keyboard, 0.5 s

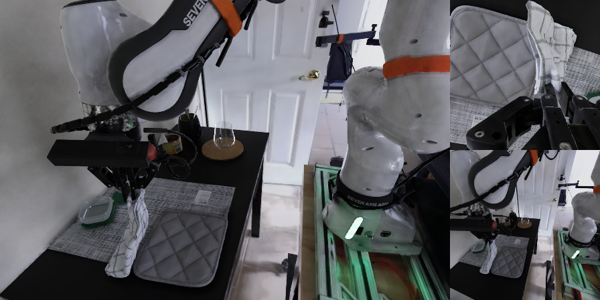R -215 330 352, -11 99 -1, -99 -11 -4, 9. Camera 536, -3 54 84, 100 5 0

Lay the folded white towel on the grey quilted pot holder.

> d9 e2 x9
